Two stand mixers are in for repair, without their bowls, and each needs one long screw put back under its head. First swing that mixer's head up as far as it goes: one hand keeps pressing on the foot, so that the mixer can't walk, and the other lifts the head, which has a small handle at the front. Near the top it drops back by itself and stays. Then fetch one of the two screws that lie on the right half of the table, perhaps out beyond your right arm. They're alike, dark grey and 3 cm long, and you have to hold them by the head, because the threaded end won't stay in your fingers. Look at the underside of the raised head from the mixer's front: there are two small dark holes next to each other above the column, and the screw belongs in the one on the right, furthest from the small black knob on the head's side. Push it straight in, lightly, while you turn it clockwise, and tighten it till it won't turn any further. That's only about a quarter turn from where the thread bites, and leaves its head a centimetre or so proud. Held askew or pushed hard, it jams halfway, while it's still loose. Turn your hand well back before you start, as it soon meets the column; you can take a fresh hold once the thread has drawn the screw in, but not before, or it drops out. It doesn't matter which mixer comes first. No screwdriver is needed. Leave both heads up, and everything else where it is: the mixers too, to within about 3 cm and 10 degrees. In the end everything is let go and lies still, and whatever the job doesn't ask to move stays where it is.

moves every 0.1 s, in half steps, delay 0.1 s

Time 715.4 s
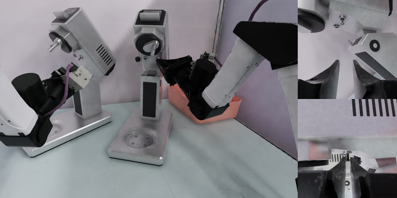C522 R511531420468461586528583548013 L433541403516466593565574516020

R488488490506494502500
R476486482506490500500
R475488484506490500500
R479488485506490500500
R479490485506492500500
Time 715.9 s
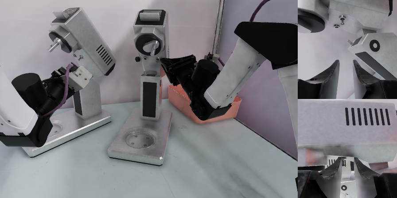C522 R514532422471461587529583547020 L433541403516466593565574516020

R481490488506492500500
R483494489505496497500
R486498492505498497500
R490500491506506493500
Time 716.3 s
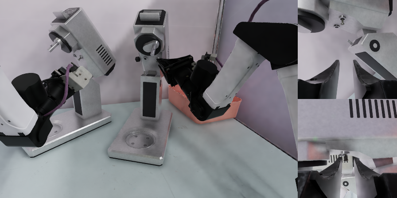C522 R511532420467461586528583549020 L433541403516466593565574516020

R492502491505510491500
R496500493505518483500
R504498495504528478500
R513498500502536471500
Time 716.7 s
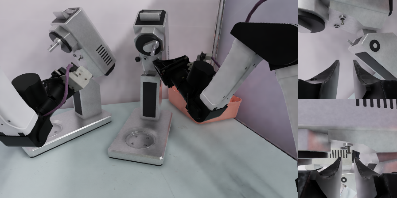C522 R507533418465461585534580550020 L433541403516466593565574516020

R518496501498542466500
R522490504495546461500
R522490509490548457500
R520506518481548451500
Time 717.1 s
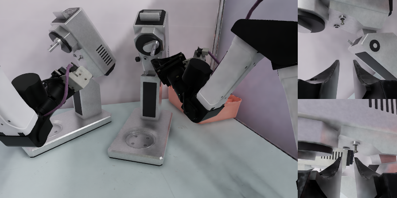C522 R506529416473459587549572549020 L433541403516466593565574516020

R515530527472550446500
R510530530469546445500
R507528531469544445500
R506528529469536451500
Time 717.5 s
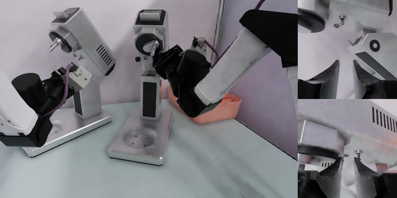C522 R508527416484463591568563537020 L433541403516466593565574516020

R507526525471530458500
R508522521474522467500
R507520519476514474500
R505520518477510479500
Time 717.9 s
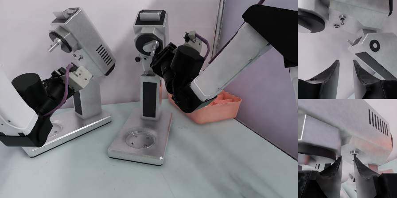C522 R508528417491468594579555527019 L433541403516466593565574516020

R505520518479508481500
R505520518479508481500
R504520516480506484500
R502520515481504486500
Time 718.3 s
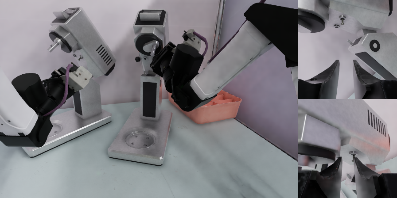C522 R508528417492469595581553524019 L433541403516466593565574516020

R502520515481504486500
R502520515481504486500
R500520513483502487500
R498520512484502489500
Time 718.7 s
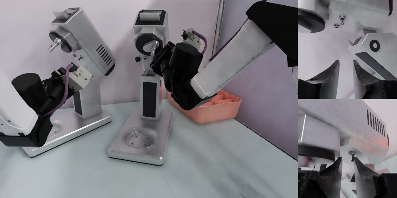C522 R508528418492471595582553523019 L433541403516466593565574516020

R497518511484502489500
R497518511484502489500
R497522510484500489507
R496526505484500489507
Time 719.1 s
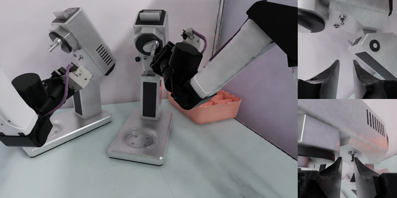C522 R508528418493471595582553522020 L433541403516466593565574516020

R497528503486500490506
R492528498488496490500
R496528501488496490500
R496528501488498490500
R496528501488498490500
R496528501488498490500
R498528501488498490500
R496528501488498490500
R498528501488498490500
R498528501488498490500
R496528501488498490500
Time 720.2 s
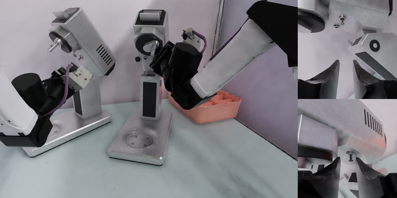C522 R509528418494472596583553520025 L433541403516466593565574516020

R496528501488498492500
R496526501490498493500
R495526503492498493500
R497526503493498496500
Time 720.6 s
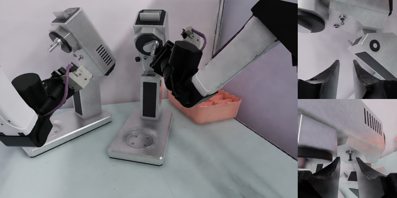C522 R509529418493474596583551520025 L433541403516466593565574516020

R499524502495498496500
R501520502
R501518502
R501512502
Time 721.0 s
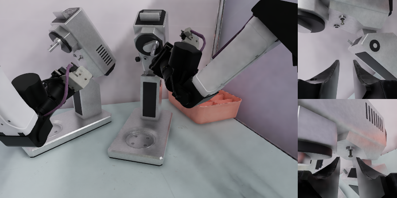C522 R508530417491476597584551521026 L433541403516466593565574516020

R503508503
R503508503
R501508502
R501508502
R501508502
R501508502
R500508500
R500508500
R501506502
hold
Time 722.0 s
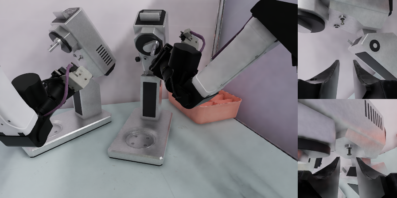C522 R508532417490477597584550520026 L433541403516466593565574516020

hold
R502494501
R501494498
R500494500
R502490501
R503488503501502502500
R505484504
R505482506503502503500
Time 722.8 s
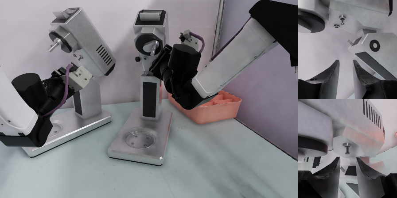C522 R508532418491478597584550519026 L433541403516466593565574516020

R507478506
R506476508505502504500
R506476508505502504500
R506476508505502504500
R506476508505502504500
R506476508505502504500
R506476508505502504500
R503480505
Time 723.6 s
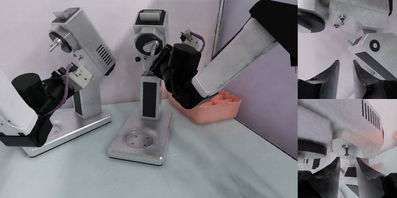C522 R509531418492477597584551519026 L433541403516466593565574516020

R502488501
R500496500
hold
hold
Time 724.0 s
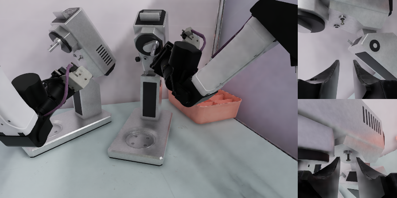C522 R509530419493476597584551519026 L433541403516466593565574516020

R499498498500500500474
R498498499500500500474
R500500500500500500482
R498500499500500500494
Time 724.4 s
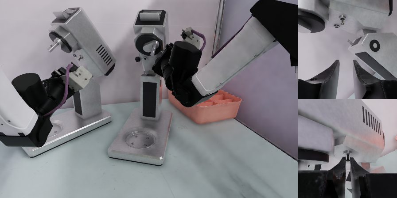C522 R509530419493476597584551519007 L433541403516466593565574516020

R498498499500500500494
R498498499500500500494
R500500500501496502494
R500500500503494505494
R502502501504488514494
R504502499506480521494
R504502499510474530494
R504502499511468534494
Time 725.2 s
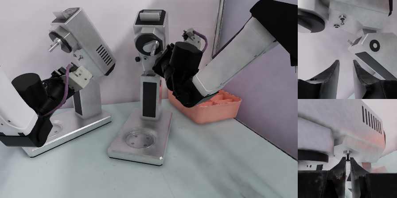C522 R509530419491475596581555522007 L433541403516466593565574516020

R504502499511468539494
R504502499511466539494
R504502499509466540494
R504502501509466540494
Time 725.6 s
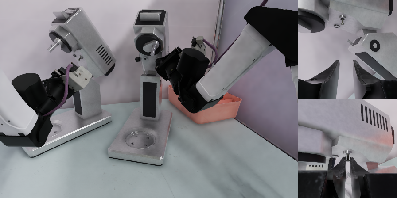C522 R510530419484469594568566533007 L433541403516466593565574516020

R504502501508468538494
R502502499506468537494
R502500499503474530494
R502500499503478524494
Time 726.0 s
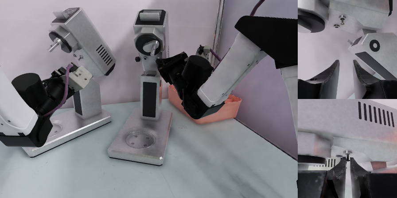C522 R510531419478462590551574543007 L433541403516466593565574516020

R502500499501484517494
R502498499501490511494
R502498499500492506494
R502500499501494504494
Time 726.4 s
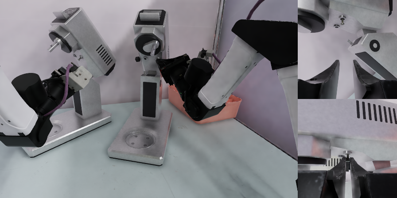C522 R510531420476461589543578546007 L433541403516466593565574516020

R502500499501496504494
R502498499501496504494
hold
R502498499501496504516
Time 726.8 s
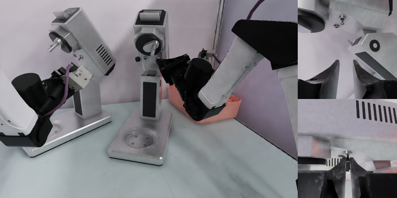C522 R510531420476461589542578546007 L433541403516466593565574516020

R502498499501496504516
R502498499501496502514
hold
R497504497
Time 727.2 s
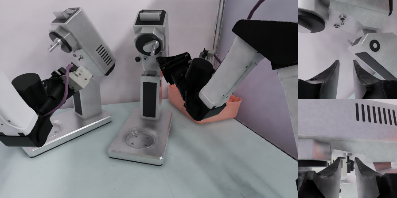C522 R511530420476460588540579547022 L433541403516466593565574516020

R495504496
R497506497
R496508499
R496508499
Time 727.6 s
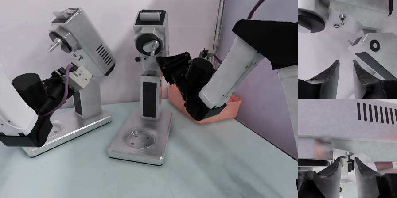C522 R510530420475459588540578548022 L433541403516466593565574516020

R493512496499504496500
R491516495500506494500
R490516493499514483500
R493514494497522474500
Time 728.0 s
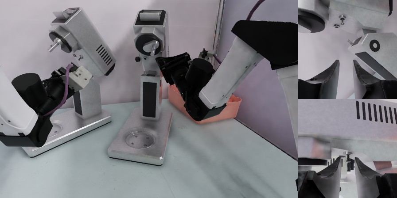C522 R510531420475460588541578547022 L433541403516466593565574516020

R492510493494528465505
R493508494488534455505
R499500498486536450500
R505490497484540447500
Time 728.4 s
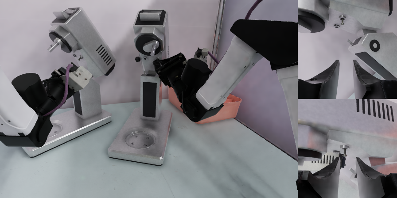C522 R508533419478465591556572542026 L433541403516466593565574516020

R508486502485536452500
R506488508486534456500
R506496508487526465500
R508500507489520474500
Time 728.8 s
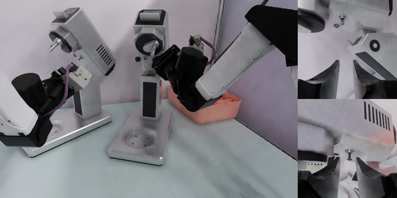C522 R508530420484472595573561531026 L433541403516466593565574516020

R506500500491514483500
R504492495493510488500
R502484492496508493500
R500480492499506496500
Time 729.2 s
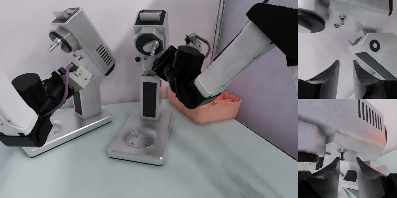C522 R509533421487477596579556524026 L433541403516466593565574516020

R498478491
R498478491
R498478491
R502484494
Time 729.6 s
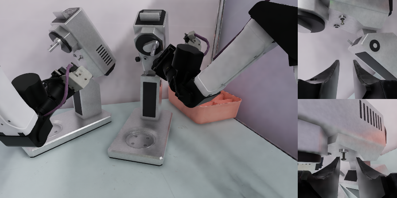C522 R509532420488477597580555523026 L433541403516466593565574516020

R502496499
R501506502
R499510502
R498508501
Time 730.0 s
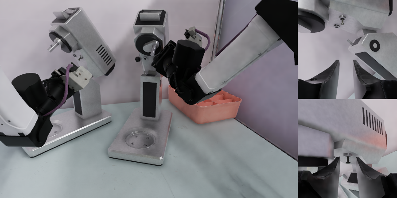C522 R509529420489476597581555522026 L433541403516466593565574516020

R498506501
R498506501
R498506501
R499506502
R498506501
R498506501
R498506501
R498506501
R499506502
R499506502
R499506502
R500504500
hold
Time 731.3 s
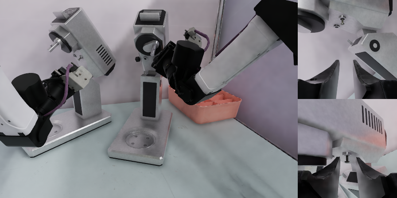C522 R509530420489477597581554522026 L433541403516466593565574516020

hold
hold
R499498498500498500492
R495498494500498500492
R495498494500500500475
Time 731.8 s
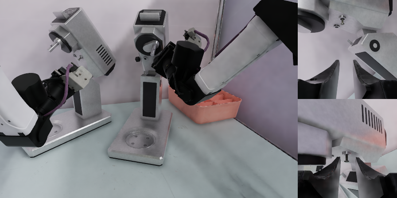C522 R509530420489477597581554522022 L433541403516466593565574516020

R497498495500500500481
R497498495500500500488
R499498498500500500494
R499500496500500500494
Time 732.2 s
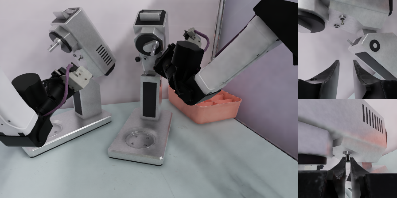C522 R509530420489477597581554522007 L433541403516466593565574516020

R499500496500500500494
R499500496501498504494
R499500496502494507494
R501500496506486516494
R503502497507478525494
R501502496511470534494
R498502493511466541494
R498500493510464543494
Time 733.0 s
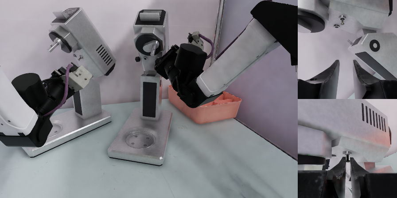C522 R509530420484474595574561529007 L433541403516466593565574516020

R498502493510462545494
R498502493510462545494
R498502493510462543494
R498500493508468536494
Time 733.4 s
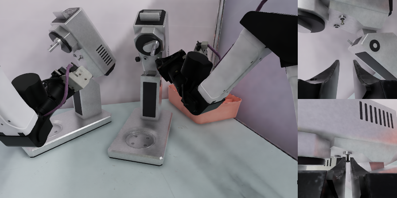C522 R509531420478465591556572541007 L433541403516466593565574516020

R496500493507472527494
R498500493503480518494
R496500493501484511494
R495500494502488507494
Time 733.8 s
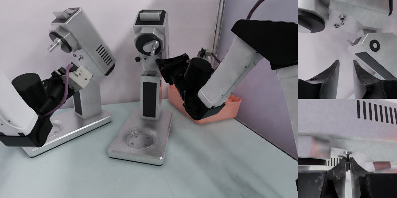C522 R509531420475460588543577547007 L433541403516466593565574516020

R495500494503490505494
R495500494503490505494
R495500494501492502494
R495500494501494502494
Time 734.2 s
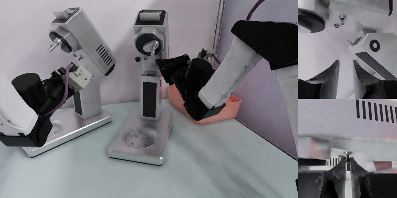C522 R510531420473460588540578548007 L433541403516466593565574516020

R497498495
R501498496
hold
hold
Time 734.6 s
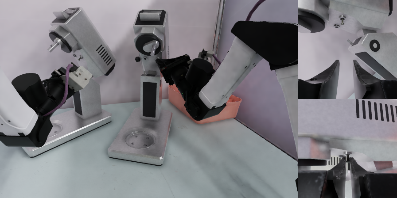C522 R510531420472460587539578548007 L433541403516466593565574516020

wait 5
R501498496501494504494
R501498496499488510494
R503498497497484516494
R501498496494482519494
R501498496497486516494
R499498496499490510494
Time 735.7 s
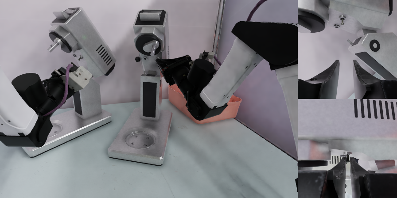C522 R510531420469460586531581549007 L433541403516466593565574516020

R499498496500494506494
R501496496
R501496496
R501498498
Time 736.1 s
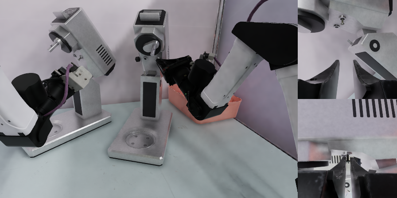C522 R510531420468460586528583549007 L433541403516466593565574516020

R501498498
hold
R501496498501498502516
R501498496501498502516
R501498496502498501514
R508492502
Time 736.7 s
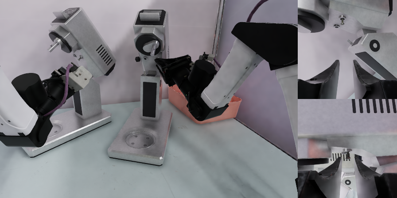C522 R509532419465461585526583549021 L433541403516466593565574516020

R511488505503506503500
R511488505503508503500
R509488505503508503500
R509490505504508501500
R507492504504510499500
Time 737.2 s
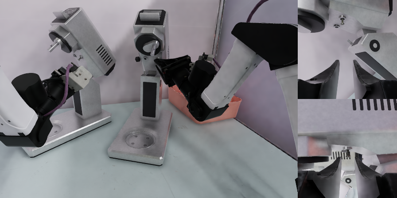C522 R508532419465461585526583549022 L433541403516466593565574516020

R506496502507516492500
R502498499506520485500
R497496495507526477505
R494496492505530468505
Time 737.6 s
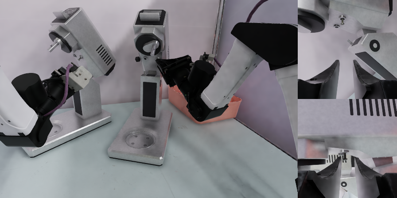C522 R510532420469461587532582548022 L433541403516466593565574516020

R494494492503532463500
R500490494498534458500
R503488497493536454500
R504494501486536450500
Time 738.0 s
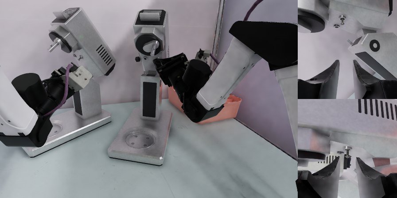C522 R509531419476460589548574546026 L433541403516466593565574516020

R500512508478534448500
R495518511476530449500
R494520513475524457500
R494518515477518464500
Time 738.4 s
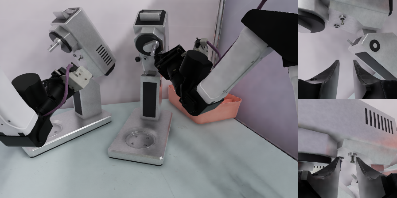C522 R510528418484464592566565537026 L433541403516466593565574516020

R492518512479512473500
R493518508482506478500
R490516505484502483500
R489512503486500485500
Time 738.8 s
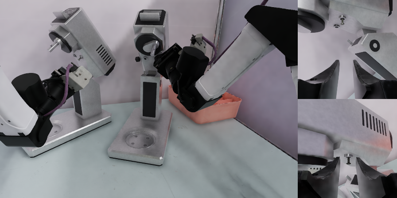C522 R510529419488468594573561530026 L433541403516466593565574516020

R489510503486500485500
R489510503485500487500
R489512503485500487500
R491518503487500488500
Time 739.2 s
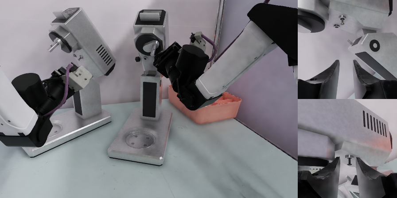C522 R510527419488469594574561529026 L433541403516466593565574516020

R489526503486498490500
R489526503490496491500
R489524503492496493500
R493520502493498494500
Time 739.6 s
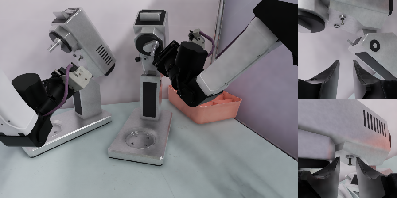C522 R510528419488473595576559527026 L433541403516466593565574516020

R497514503495498496500
R498510501
R500506500
hold
